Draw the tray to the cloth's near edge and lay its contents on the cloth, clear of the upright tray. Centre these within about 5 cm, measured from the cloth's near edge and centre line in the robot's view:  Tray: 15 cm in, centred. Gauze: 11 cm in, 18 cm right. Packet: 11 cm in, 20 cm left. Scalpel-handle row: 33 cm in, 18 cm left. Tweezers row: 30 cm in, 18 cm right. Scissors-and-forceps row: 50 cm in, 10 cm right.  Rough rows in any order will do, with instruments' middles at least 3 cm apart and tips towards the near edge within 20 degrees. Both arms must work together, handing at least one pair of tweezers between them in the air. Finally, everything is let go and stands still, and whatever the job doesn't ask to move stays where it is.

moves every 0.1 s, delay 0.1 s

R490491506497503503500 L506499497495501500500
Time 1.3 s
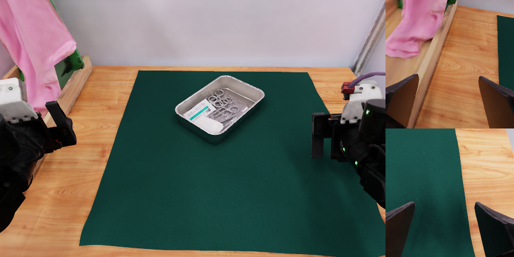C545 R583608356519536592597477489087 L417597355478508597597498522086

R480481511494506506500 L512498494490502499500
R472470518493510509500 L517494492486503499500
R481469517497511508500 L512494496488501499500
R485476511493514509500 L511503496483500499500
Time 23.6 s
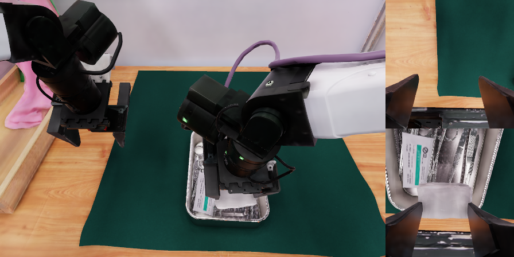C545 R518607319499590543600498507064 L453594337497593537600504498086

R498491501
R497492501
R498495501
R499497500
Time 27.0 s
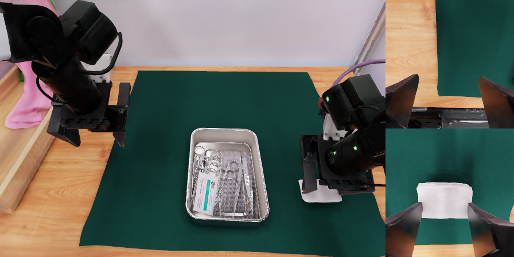C545 R565617327503589545600498496064 L453594337497593537600504498086

R498520497497496502490
R497521496497496501490
R498518495497497501490
R498515495498497501490
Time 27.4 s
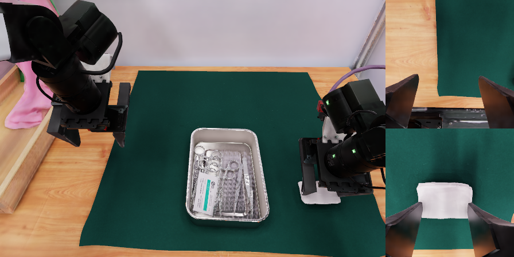C545 R565620327503589545600498497064 L453594337497593537600504498086

R498512495498497501490
R498512494497497501490
R498512494497497501490
R498512494497497501490
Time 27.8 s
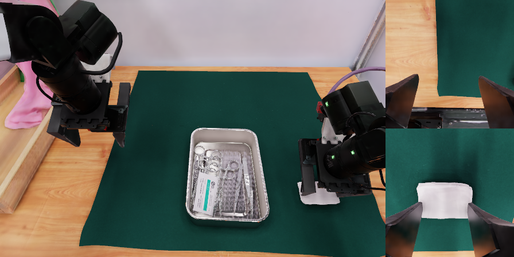C545 R565620327503589545600499497064 L453594337497593537600504498086

R498511494497497501490
R499507496498498501490
R499502500
hold
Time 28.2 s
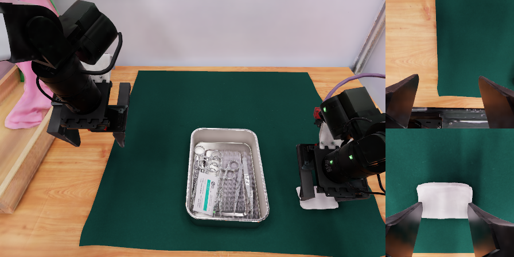C545 R565623326501590543600499499064 L453594337497593537600504498086

hold
R500501499499500500522 L515501499500502500500
R501500499500500500522 L530503497499503500500
R501500499500500500519 L543504496499504500500
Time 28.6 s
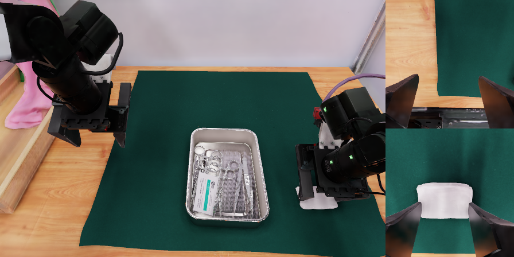C545 R564623326500590543600500500075 L454595336497593537600504496086

L533501500
L532498503501499499460
L534497503501498499460
L543498503501500499460
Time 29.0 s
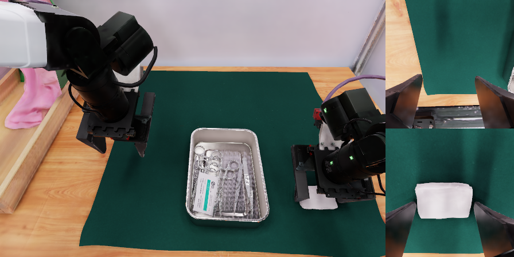C545 R564623326500591542600500500084 L465597334499594535599505490062

L534499501500500500468
R500497500 L532500499500499500473
R500495500 L532499500500499500485
R500493500 L541499500500500500500
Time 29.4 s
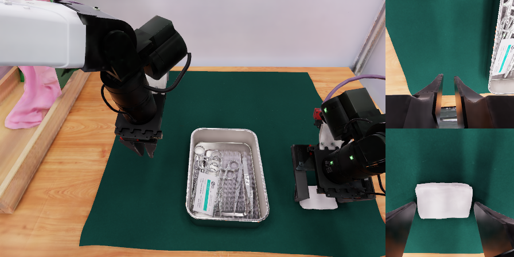C545 R564623326500590543600500500084 L477598333501594534599504486017

R500495499 L533500499
R500490499 L532500499499499501500
R500484499 L531500499499499501500
R500478500 L541500500500500501500
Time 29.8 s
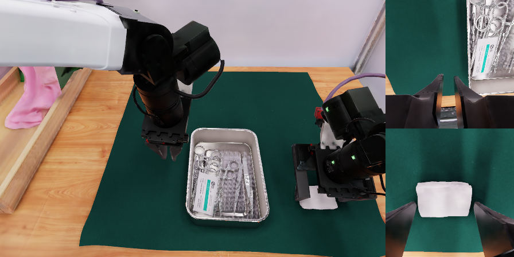C545 R564622326500590543600500500084 L487599332502594533598504482017

R500479504 L531501498
R502474505 L531502496499500501500
R505471504 L530501497499500501500
R507465504 L540500499499500501500
